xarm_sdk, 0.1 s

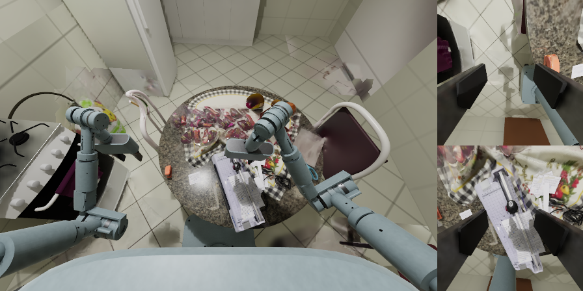R 441 -97 195, 18 5 -98, -8 -99 -7, 72. L 473 410 152, 2 0 -100, 0 -100 0, 73. Base. Head 0 60. Camera 173 -1 792, 50 0 -87, 0 -100 0
right.set_servo_cartesian([441.3, -96.8, 194.8, -176.1, -9.9, -5.3])
right.set_gripper_position(698)
left.set_servo_cartesian([472.9, 410.2, 152.1, 179.8, -1.2, -0.2])
left.set_gripper_position(709)
base.move(0.0, 0.0, 0.0)
head.move(0.0, 60.0)

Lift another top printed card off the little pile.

right.set_servo_cartesian([450.4, -126.1, 214.6, -176.3, -10.8, -7.8])
right.set_gripper_position(686)
left.set_servo_cartesian([472.9, 410.1, 152.1, 179.8, -1.2, -0.2])
left.set_gripper_position(695)
head.move(0.0, 59.9)
